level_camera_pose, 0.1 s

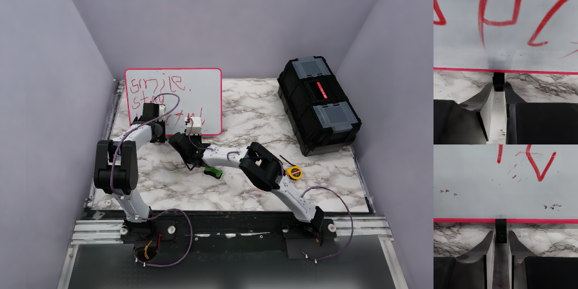R -104 923 550, -3 44 90, 100 1 2, 13. L -256 919 551, -2 85 53, 100 1 1, 13. Camera 954, 0 87 49, 100 0 0
R474731388497544590600501502013 L436730388498585553600501501013

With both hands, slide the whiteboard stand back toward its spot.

R475732388501544590600498500000 L437731388501584555600500498000
